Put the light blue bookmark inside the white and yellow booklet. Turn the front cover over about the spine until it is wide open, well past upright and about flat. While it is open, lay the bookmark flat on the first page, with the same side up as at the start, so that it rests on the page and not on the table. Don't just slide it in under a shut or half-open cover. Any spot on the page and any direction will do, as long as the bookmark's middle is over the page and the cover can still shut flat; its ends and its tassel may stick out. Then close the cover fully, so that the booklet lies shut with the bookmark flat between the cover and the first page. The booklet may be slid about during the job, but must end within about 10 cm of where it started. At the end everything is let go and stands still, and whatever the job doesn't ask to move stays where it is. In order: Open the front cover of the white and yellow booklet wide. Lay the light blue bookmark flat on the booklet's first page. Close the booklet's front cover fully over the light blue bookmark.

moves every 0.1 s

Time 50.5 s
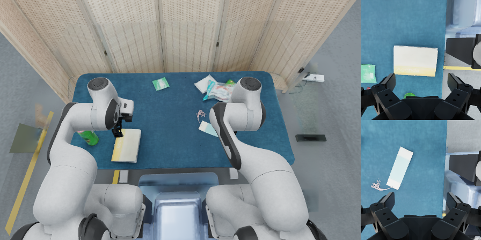C562 R554727361498600501500501400085e557644242 L430730360500600499502499400085e431644242

R488508501497506503500 L492512503500500501500
R476515501495512505500 L484525506500501503500
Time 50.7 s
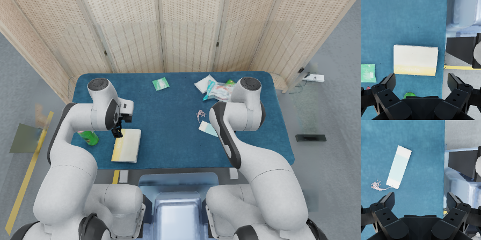C562 R551729361495600499494499400085e557644243 L428732360499600499502499400085e431643243

R477515502495509504500 L484525507
R478514503496509504500 L486524508501501502500
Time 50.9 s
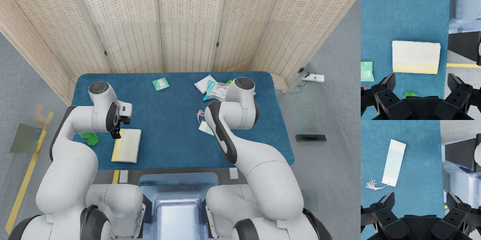C562 R546732361493600496487495401085e557642247 L425738361498600498501498400085e431642247

R476514502495512506500 L484522508501501503500
R478514502495509504500 L485523505
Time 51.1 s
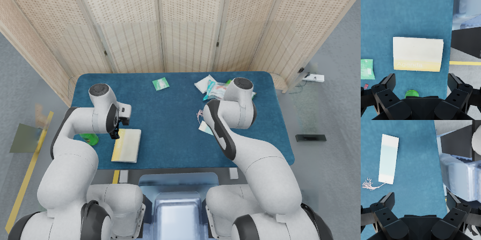C562 R542735361488599493479490403085e556641250 L421743362496600499501499400085e431641249

R477515504495509503500 L485525507500501502500
R475513503495512505500 L484523509501501503500
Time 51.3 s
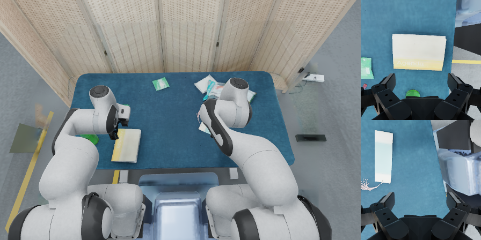C562 R537738361485598490472486405085e556640253 L419747364494600499500499400085e431639254

R478512502496509505500 L485522506
R478514503496509504500 L485524506500501502500
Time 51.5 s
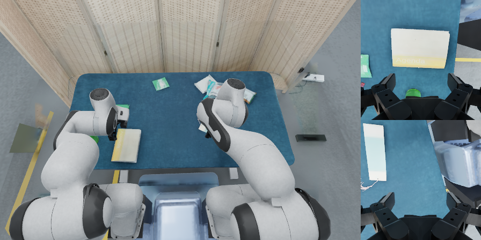C562 R533741362481597488466482408085e556639257 L416752365492600499500499400085e431638258

R475515502494512505500 L483524508500502503500
R478514502495509505500 L485522506500501503500
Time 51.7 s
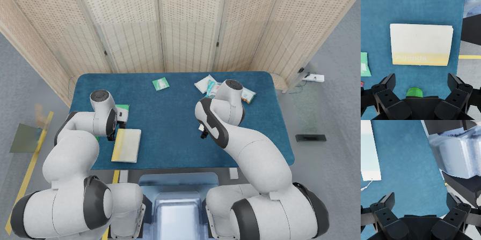C562 R527744361477596485460477412085e556638260 L412757366490600499499499400085e431637263

R478515504496510504500 L485524507500501503500
R476514503495513505500 L484523507501501503500
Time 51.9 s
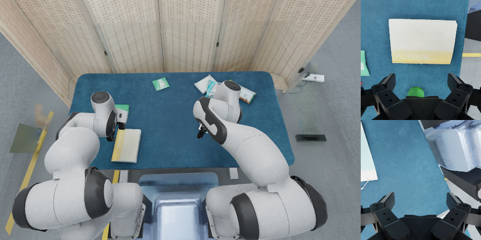C562 R523746362472595484453472416085e555637263 L409761367488599499498499400085e431636268

R477513501496509504500 L485522506
R478516503496509504500 L485525506500500502495
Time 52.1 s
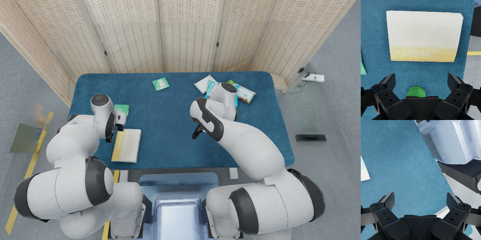C562 R518749362469593483449468420085e555637267 L406766368487599500498499400084e430636274

R475515503495512506500 L484524508501501503495
R478514502495509505500 L485521507501501503500
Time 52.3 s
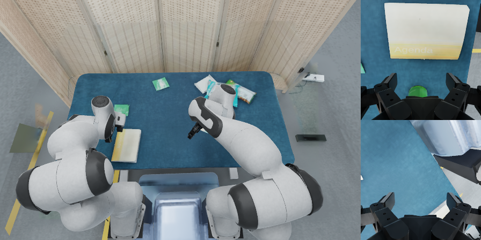C562 R513752362463591482444463426085e554636270 L403771369485599500497500400080e429636279

R477516503496510504500 L485524507500501503500
R474515503495513505500 L484524508500501503500
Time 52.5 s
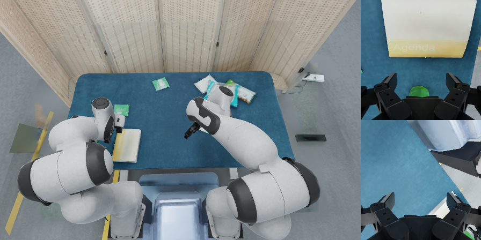C562 R509755362459589482439458433085e554636274 L400775370483599500496500400080e427636285

R477513501496509505500 L486521507
R478516502495509504500 L488522505501500502500
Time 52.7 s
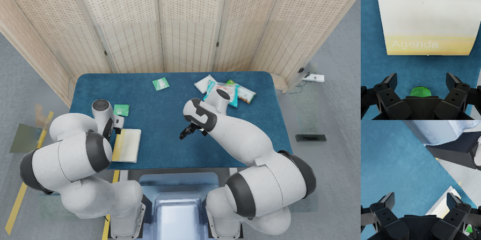C562 R504758362455587481436454439085e553636278 L397780371482598500496500400080e426637292

R475515504495513505500 L489519505
R478513503496509504500 L491517504500500502500
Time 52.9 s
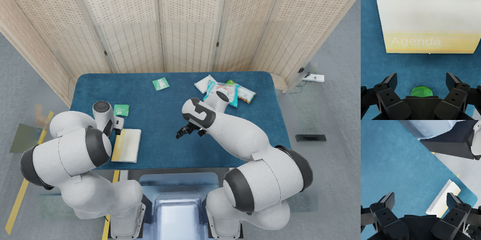C562 R499761362451585482433449446085e552636281 L396784372481598501496500400080e424638296

R477516502496509504500 L493519504
R475514504495512506500 L494516504500501502500
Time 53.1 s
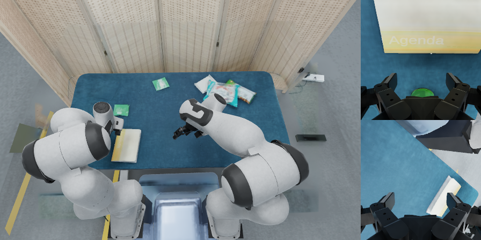C562 R495764363446583483430445453085e551636285 L394787372480598500495499400080e423639300

R479513503496509505500 L495514502
R477516502496509504500 L496515501
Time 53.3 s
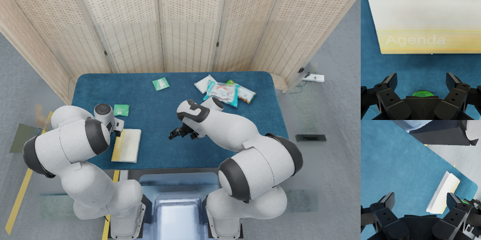C562 R491767363443581484429442460085e549637289 L394790373479598500495499400080e421641304

R474514505495513506500 L498514502
R478514503496509504500 L499512501
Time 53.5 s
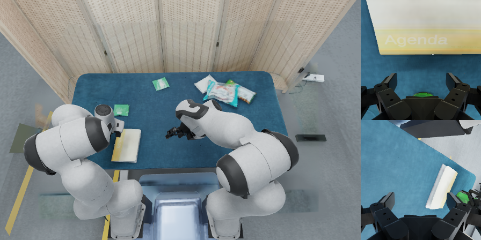C562 R485770363439578486428438469085e548637293 L393793373479598500495499400080e421642306

R478517502496509503495 L499514501
R474513505495513506495 L498513502
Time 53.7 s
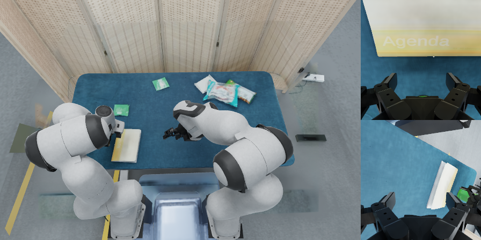C562 R481772363435575488428435477081e546638297 L393795373479598500495499400080e420643309

R478513502497509505500 L499512501
R478518501496509504500 L500507501
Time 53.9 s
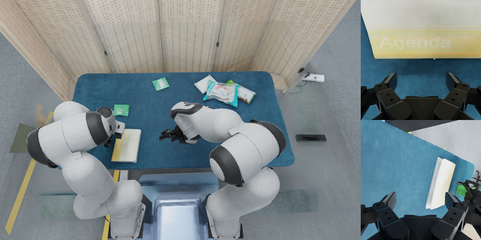C562 R477776363432573490429432483080e544640301 L393798373479598500495499400080e419644311

R475514506494513505500
R478513503496509504500 L499498500
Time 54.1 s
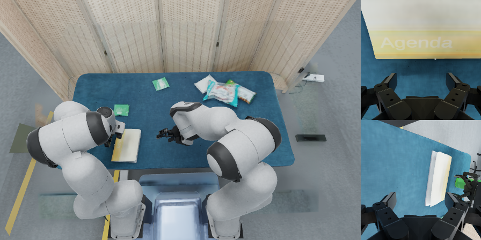C562 R472779364429570493430429493080e542641305 L393798373479598501495500400080e419644311

R479516501497508503500
R480511505496511505500
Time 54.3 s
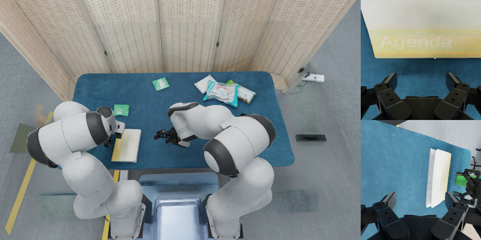C562 R468781364427568495432427500080e540643308 L393798373479598501495499400080e419644311

R478513503497510505500
R487510501498504502500
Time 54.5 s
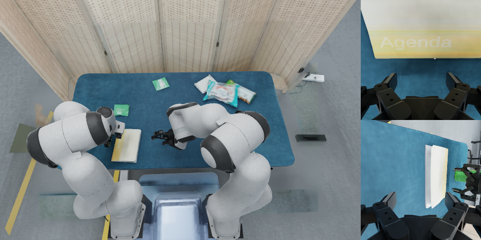C562 R464784364425566498434425505080e538645311 L393798373479598500495499400080e419644311

R490505503499504501500
R491504503498505502500
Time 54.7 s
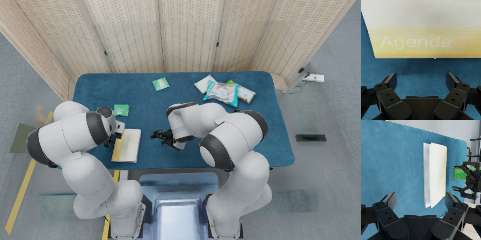C562 R462784365424565499435424508080e537645313 L393798373479598500495499400080e419644311

R489508501498505502500
R491508500498504502500
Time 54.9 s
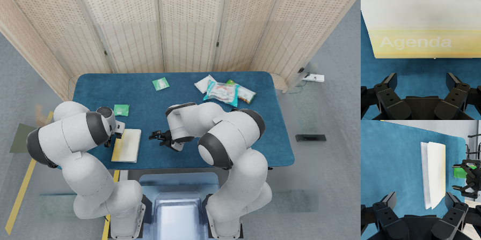C562 R460786364423564501437423512080e536647314 L393798373479598500495499400080e419644311

R493505502499504501500
R493504501499503501500
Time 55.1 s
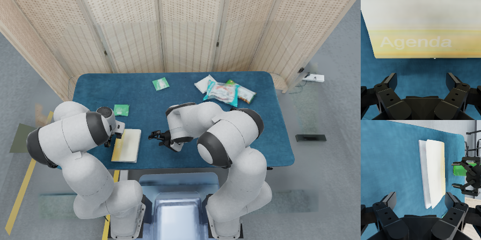C562 R459786364422563502438423514080e536647315 L393798373479598500495499400080e419644311

R492505501499503501500
R493505502499503501500
